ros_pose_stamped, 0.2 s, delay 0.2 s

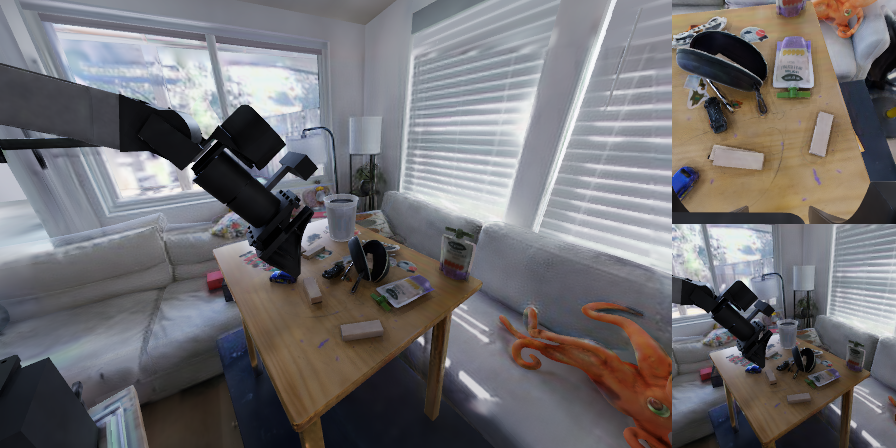R 438 -152 140, 62 -16 -77, -23 -97 2, 52. Camera 288 -477 355, 57 73 -38, 78 -63 -3
pose: {position: {x: 0.4379, y: -0.1519, z: 0.1396}, orientation: {x: 0.935, y: -0.107, z: 0.336, w: 0.047}}
gripper: {position: 0.0521}

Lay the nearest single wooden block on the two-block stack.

pose: {position: {x: 0.4870, y: -0.2203, z: 0.0679}, orientation: {x: 0.942, y: -0.209, z: 0.255, w: 0.055}}
